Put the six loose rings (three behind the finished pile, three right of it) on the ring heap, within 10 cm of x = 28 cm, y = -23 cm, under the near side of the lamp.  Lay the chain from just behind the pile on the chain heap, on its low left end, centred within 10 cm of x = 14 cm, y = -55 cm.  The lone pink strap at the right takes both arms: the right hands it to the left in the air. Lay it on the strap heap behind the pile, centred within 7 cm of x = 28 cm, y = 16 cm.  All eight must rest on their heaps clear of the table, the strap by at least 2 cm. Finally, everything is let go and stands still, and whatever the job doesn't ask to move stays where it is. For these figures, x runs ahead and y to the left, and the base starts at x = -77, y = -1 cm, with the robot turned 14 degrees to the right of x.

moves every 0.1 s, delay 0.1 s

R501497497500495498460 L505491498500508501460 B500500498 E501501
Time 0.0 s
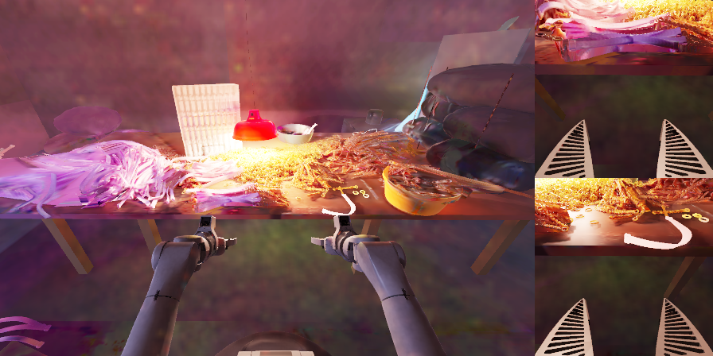C531 R559671408498566576600501501119e553610261 L449672407502567575600498499119e433609262 E500530

R502492493501489497460 L511482495501515502460
R506489488501483495460 L514472492502523504460
R508489485501479493460 L517468489502529505460
R510488484501478492460 L514465489502530506464
R510486485502478492483 L513462491502530506487
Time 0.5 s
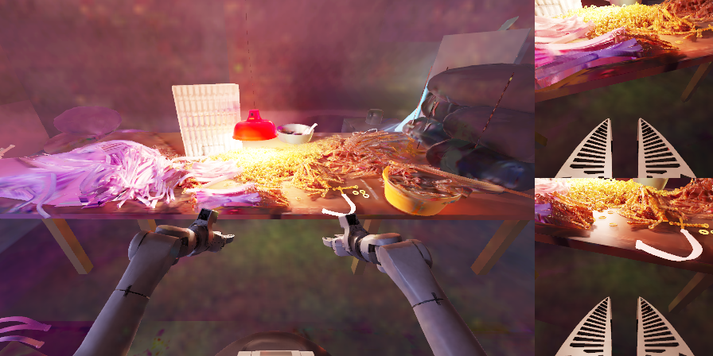C531 R560666404483565574596494527035e567610258 L458661403527566571593502463036e418603264 E500530

R509485485502478492500 L515460493503531506500
R508486485502478493500 L514459494504531506500
R508486485502478493500 L513460494503530506500
R510486485501478492500 L514460494503530506500
R510486485501478492500 L514458496504530505500
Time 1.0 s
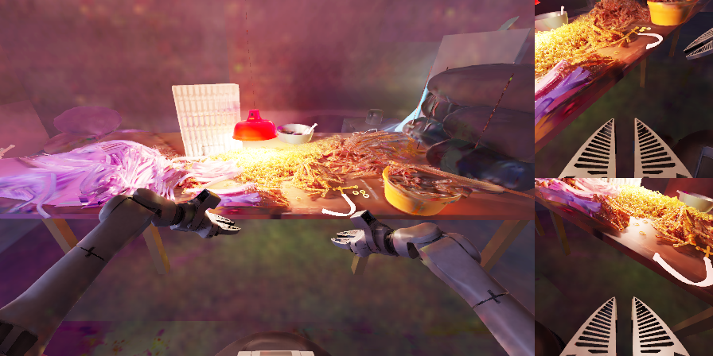C531 R562658397463565566577482561026e591604256 L469643396555567549559510420029e397584275 E500530

R509484487502478493500 L514457496504530504500
R508484487502478493500 L515456496504530504500
R508484487502478493500 L516455497504530505500e505453545
R508483488502478493500 L512461501504525504500e507456540
R508483488502478493500 L507461505505520502500
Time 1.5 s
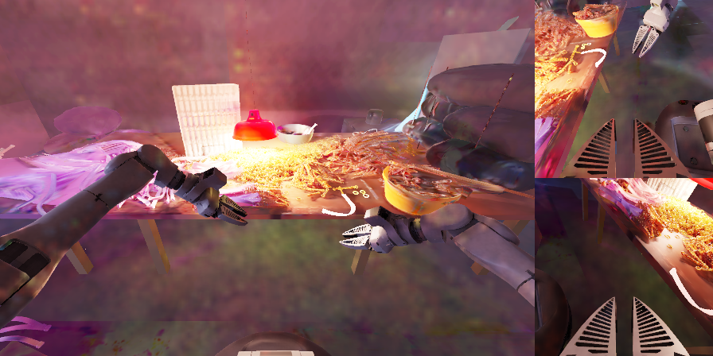C531 R565652388448569550546473585026e606594260 L479627390568571517508515401029e395565293 E500530

R508484492503482494500 L505476504503511501500
R508486494503485495500 L500485507502503500500
R504493497501492497500e509488509 L499495502e496487502
R502496501e507492504 Le496490500
R502498502 L497495503
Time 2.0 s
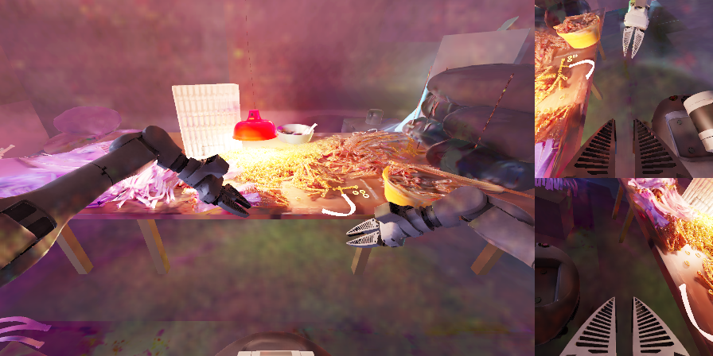C531 R568646384442572538521469593026e611587266 L480620391569572509495517402029e397554301 E500530

L500496502
L501502498
hold
hold
hold
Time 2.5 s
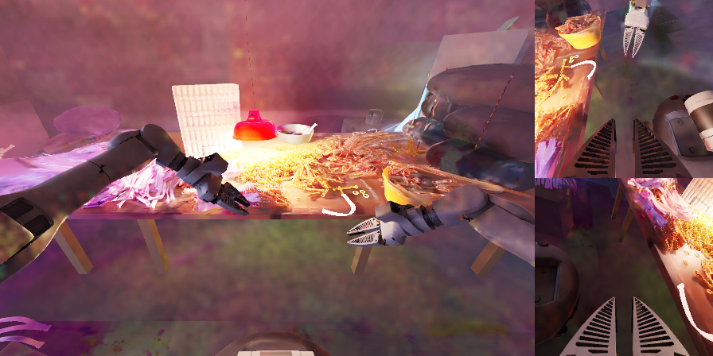C531 R568646384442572538522469592026e612587266 L481619391569572509495518402029e397553301 E500530

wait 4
B505498500
B509496500
B514494500
B517492500
B519491500
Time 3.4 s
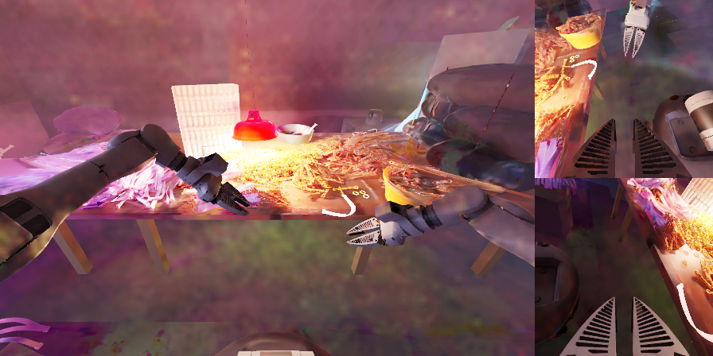C530 R569641383442572538521469593026e613582265 L481614389569572510495518402029e398547299 E500530

B520490500
B520490500
B520490500
B520490500
B520490500
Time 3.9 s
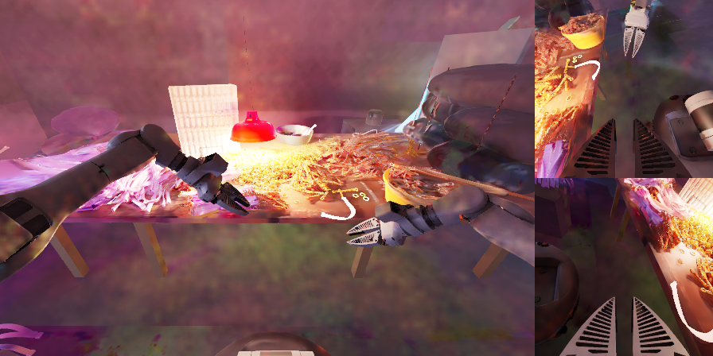C530 R570638385443572538522469592026e613578266 L483611391569572509494518402029e398544302 E500530

B520490500
B520490500
B520490500
B520490500
B520490500
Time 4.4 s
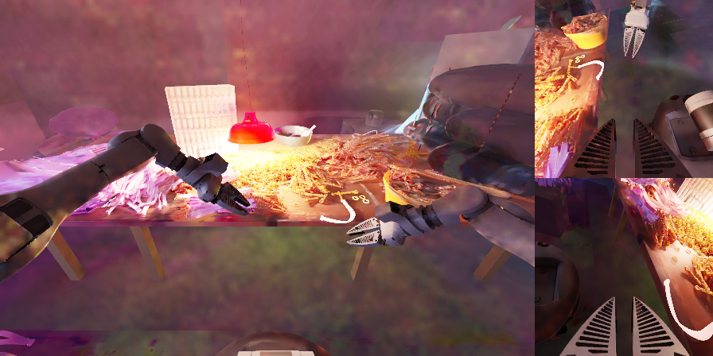C531 R570639386442572538521469592026e614580268 L482612393569572509495518402029e398545303 E500530

B520490500
B520490500
B520490500
B520490500
B520490500
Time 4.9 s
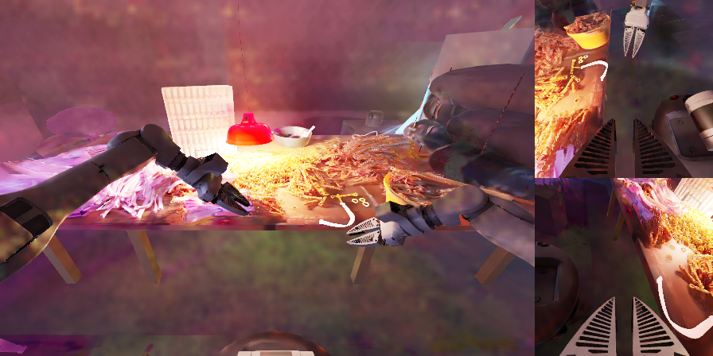C530 R572639388442572538522469592026e615579269 L484611394569572509495518402029e400545304 E500530

B520490500
B520490500
B519490500
B519489500
B519489500
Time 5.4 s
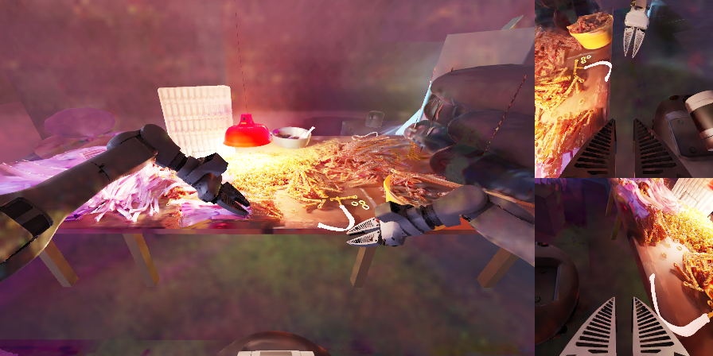C530 R566644387443572538522469592026e609584268 L479617394569572509494518402029e394550305 E500530

B520489500
B520490500
B520490500
B520490500
B520490500
